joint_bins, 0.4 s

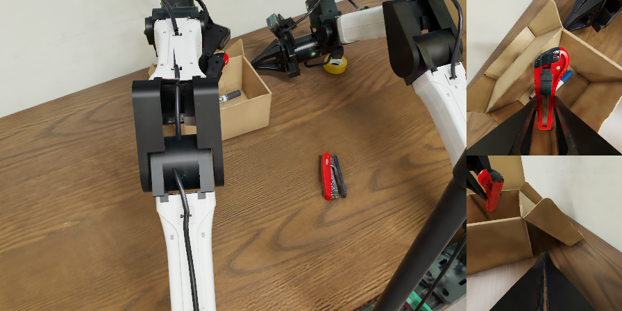R joints -10 154 117 -14 -68 -51, 593 -197 53, 39 87 -29, 91 -41 -1, 0. L joints -25 142 132 -48 14 29, 535 -35 111, 35 -42 -84, -83 -55 -7, 25. Camera -93 260 694, 56 -32 -76, -50 -87 0

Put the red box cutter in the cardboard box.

128 128 128 128 128 128 0 128 128 121 134 128 128 0
